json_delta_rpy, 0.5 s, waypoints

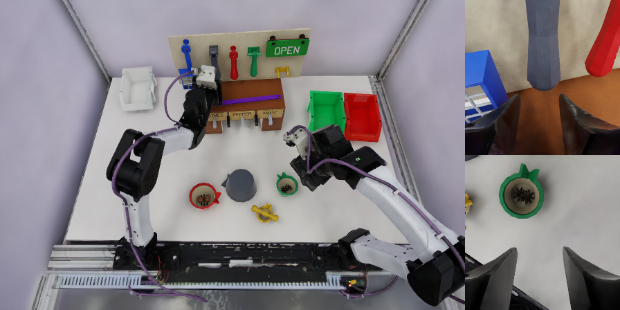R 209 -187 158, 41 30 -86, 69 -72 7, 51. L 544 105 185, 98 -20 -3, -20 -98 0, 40. Camera -166 14 957, 49 3 -87, 1 -100 -3

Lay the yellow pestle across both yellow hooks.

{"right": {"position": {"x": -48.0, "y": 38.4, "z": -31.1}, "rotation": {"roll": -4.6, "pitch": 7.2, "yaw": 7.4}}, "left": {"position": {"x": -43.1, "y": 13.1, "z": 21.0}, "rotation": {"roll": 0.4, "pitch": 3.6, "yaw": -0.3}, "grip": 0.47}}
